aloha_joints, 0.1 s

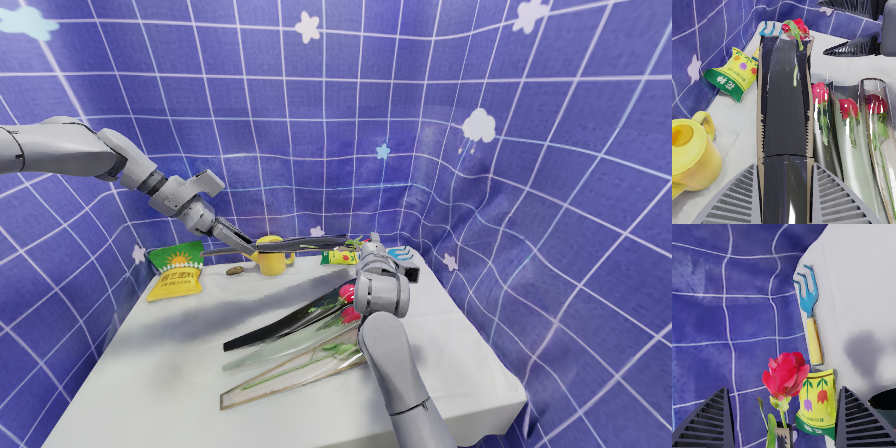R joints -52 10 -29 -115 67 29 -55, 639 -81 173, 91 -9 -42, -41 10 -91, 96. L joints -68 65 129 -80 -62 21 -62, 589 264 231, 20 -59 -78, -91 -42 9, 48. Base. Camera 43 26 619, 86 0 -51, 0 -100 0
[-1.185, 1.140, 2.249, -1.393, -1.082, 0.367, -1.090, 0.40, -0.907, 0.172, -0.504, -2.009, 1.168, 0.500, -0.951, 0.80, 0.000, 0.000, 0.000]

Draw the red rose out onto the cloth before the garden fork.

[-1.186, 1.149, 2.250, -1.393, -1.083, 0.367, -1.093, 0.04, -0.904, 0.178, -0.506, -2.003, 1.168, 0.505, -0.951, 0.80, 0.000, 0.000, 0.001]
